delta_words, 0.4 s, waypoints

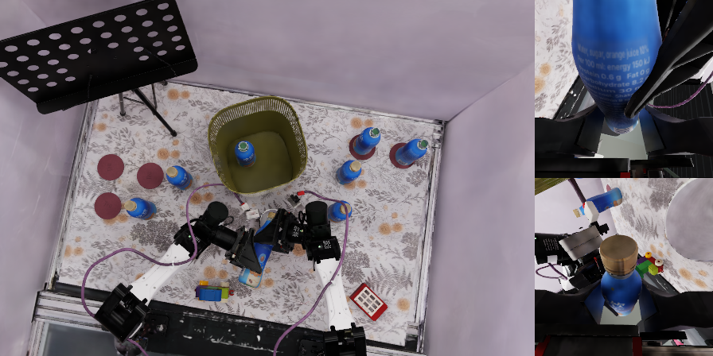R -20 1368 14, -88 45 14, 40 87 -29, 52. L -31 1352 -61, 88 21 -43, 26 -96 6, 53. Camera 1547, 0 99 14, 100 0 0

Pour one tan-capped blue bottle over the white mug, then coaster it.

R left 1 down 4 near 11 tipnear 4 ccw 1 tipleft 2 close 40 L left 4 near 9 tipnear 3 cw 2 tipleft 1 close 40
